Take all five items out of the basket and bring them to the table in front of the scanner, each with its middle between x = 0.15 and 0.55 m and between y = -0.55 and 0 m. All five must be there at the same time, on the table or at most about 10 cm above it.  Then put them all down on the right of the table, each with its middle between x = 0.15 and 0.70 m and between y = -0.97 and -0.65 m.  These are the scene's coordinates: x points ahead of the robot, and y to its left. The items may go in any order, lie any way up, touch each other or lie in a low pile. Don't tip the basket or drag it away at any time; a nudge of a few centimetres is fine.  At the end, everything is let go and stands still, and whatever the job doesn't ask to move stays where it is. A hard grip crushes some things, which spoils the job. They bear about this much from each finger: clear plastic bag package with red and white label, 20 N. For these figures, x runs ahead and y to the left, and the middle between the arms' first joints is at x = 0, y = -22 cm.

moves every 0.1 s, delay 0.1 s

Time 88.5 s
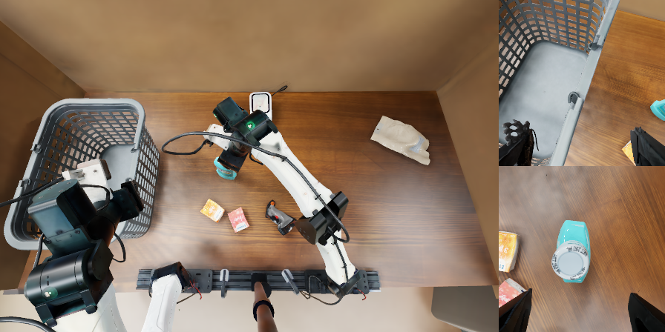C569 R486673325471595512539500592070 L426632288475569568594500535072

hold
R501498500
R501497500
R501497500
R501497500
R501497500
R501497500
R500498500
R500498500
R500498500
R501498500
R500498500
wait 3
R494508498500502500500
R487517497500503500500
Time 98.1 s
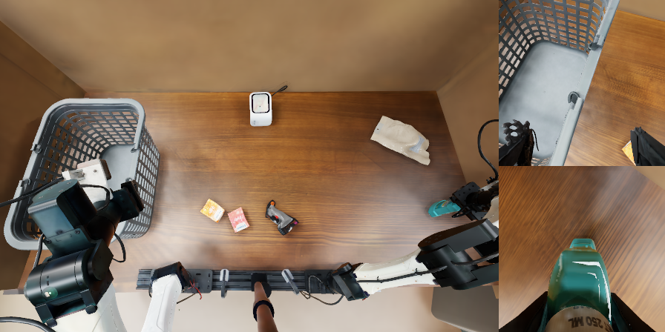C569 R671694296526595518554501416039 L426632288475569568594500535072

R502498495
R502498496
R502498496
R501498497
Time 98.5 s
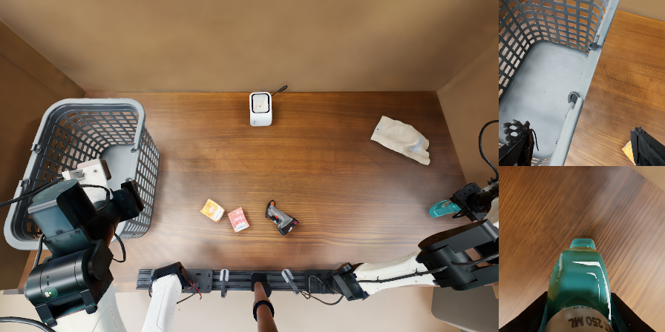C569 R671694295526595518553501415039 L426632288475569568594500535072

R501498498
R500498499
R500498499
R500498499500500499529
R500498499500500499529
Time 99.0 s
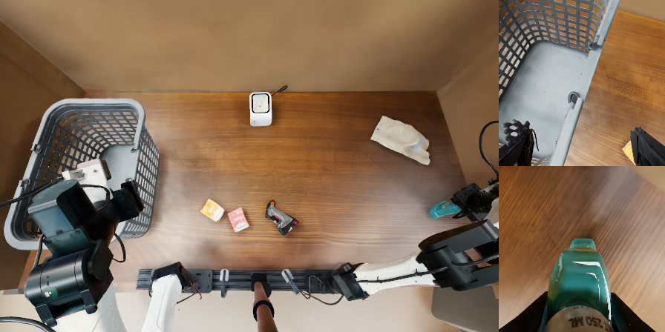C569 R671694294527595517553500415044 L426632288475569568594500535072

R500497501501500500519
R499494506
R499494508503498500500
R499495507503498500500
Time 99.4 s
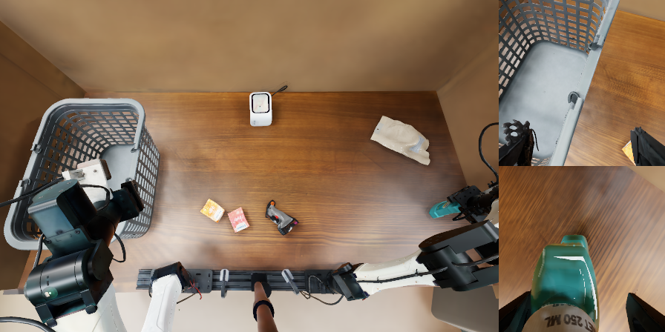C569 R672694293527595514552498414067 L426632288475569568594500535072

R497484506503498500500
R495474504
R493456501502499499500
R493443501503499497500
R488442501503498496500
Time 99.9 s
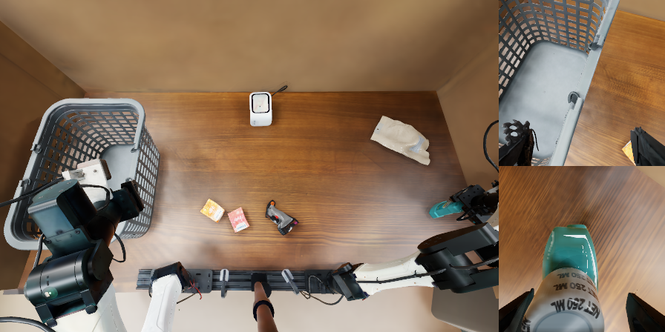C569 R668685291525596514552499415067 L426632288475569568594500535072

R482449501503498497500
R464466501501495499500
R448479503501492501500
R428493504499488503500
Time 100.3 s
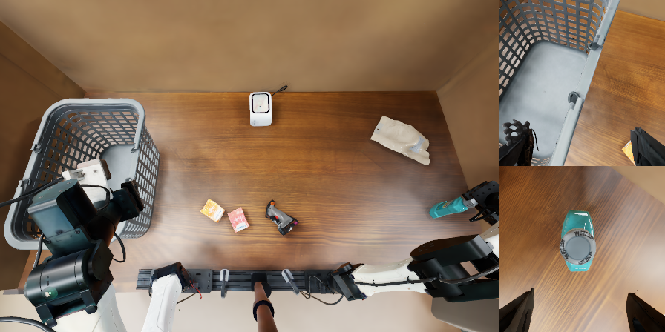C569 R661671290528595516554499416067 L426632288475569568594500535072

R417505502497486505500
R413512502497483506506
R413514500496482506506
R414515500496479505506
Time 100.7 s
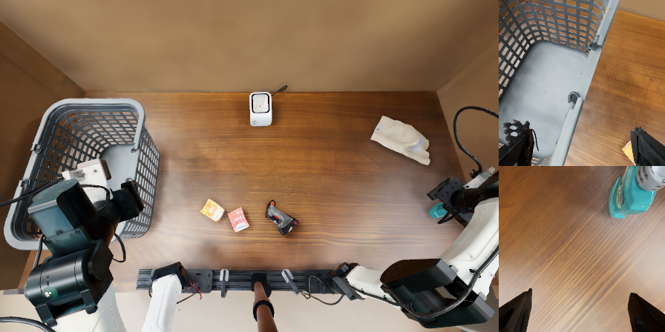C569 R631669290522595520570499429072 L426632288475569568594500535072

R414516500496477505500
R414517499495473504500
R415517498494471504500
R417517497494468503505
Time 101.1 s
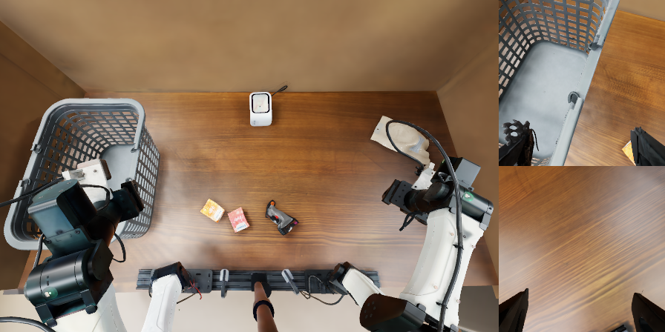C569 R604671291514596524587499451075 L426632288475569568594500535072

R420517497494467503505
R424517496493466502500
R426517495493466501500
R426517494492466500500
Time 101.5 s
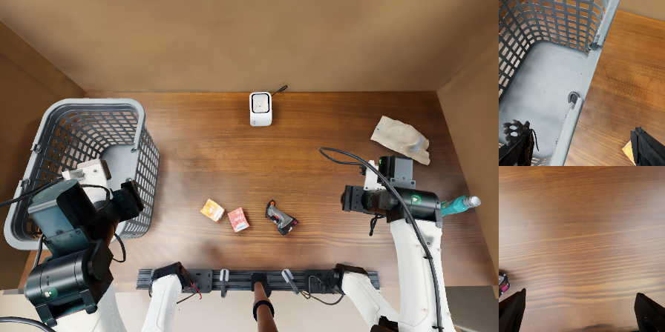C569 R573674292501597524600500496079 L426632288475569568594500535072

R426517494493466499500
R425519495493466498500
R422520498493467497500
R420518499494470497500
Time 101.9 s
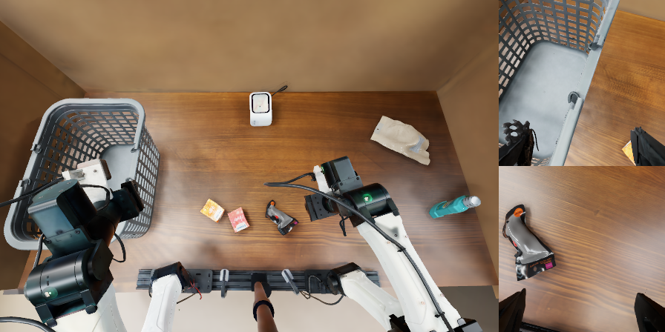C569 R550678290493598519594500534079 L426632288475569568594500535072

R418513502496472497500
R416511503497475498500
R415512503497478497500
R415514503497481497500
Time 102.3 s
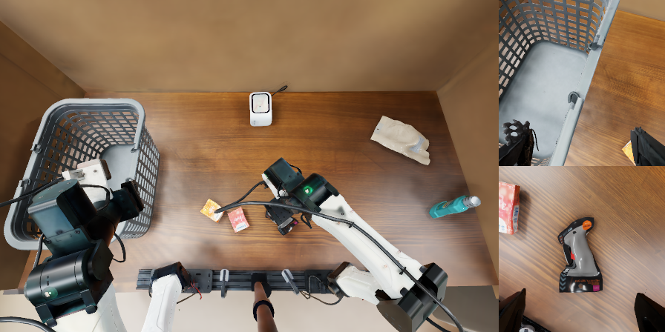C569 R519683289491599510575500566079 L426632288475569568594500535072

R414516502498483497500
R416518501498486497500
R418520499498487496500
R429523498497490495500
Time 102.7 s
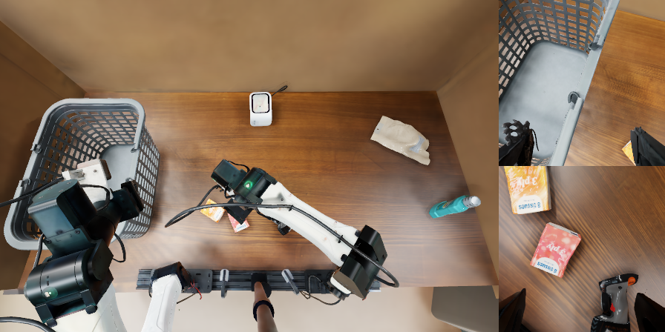C569 R494686291490599507562500579079 L426632288475569568594500535072

R437526499498492495500
R452529499498495496500
R462532499499497496500
R478530498499498496500
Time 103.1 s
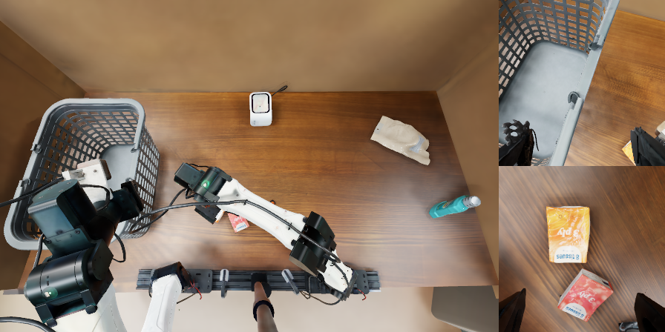C569 R473692291491599505554501584079 L426632288475569568594500535072

R487528497499499496500
R494521498499499497500
R494517499
R495515498
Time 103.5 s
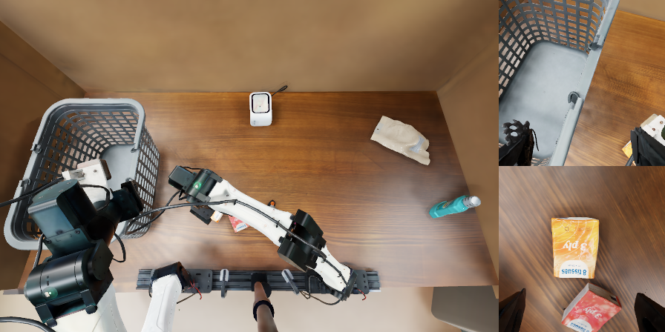C569 R470696291493600504553500584079 L426632288475569568594500535072

R496516497499500497500
R496516497499500497500
R496516498499500497500
R496513498
